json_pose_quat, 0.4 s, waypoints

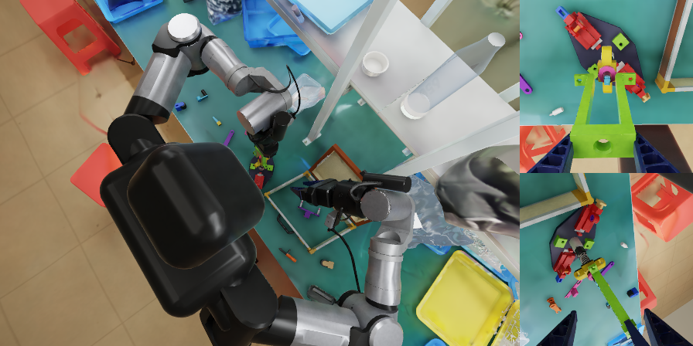R 295 -72 282, -32 52 -79, -87 16 46, 54. L 275 107 253, 0 0 -100, 1 -100 0, 46. Camera 118 -109 1044, 13 19 -97, 81 -58 0
{"right": {"position": [0.295, -0.072, 0.282], "rotation": [0.025, -0.562, 0.763, 0.320], "gripper": 0.054}, "left": {"position": [0.275, 0.107, 0.253], "rotation": [0.002, -1.000, -0.007, -0.001], "gripper": 0.046}}

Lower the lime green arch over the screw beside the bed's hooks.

{"right": {"rotation": [0.026, -0.561, 0.763, 0.320]}, "left": {"position": [0.277, 0.104, 0.185], "rotation": [0.001, -1.000, -0.006, 0.000], "gripper": 0.000}}
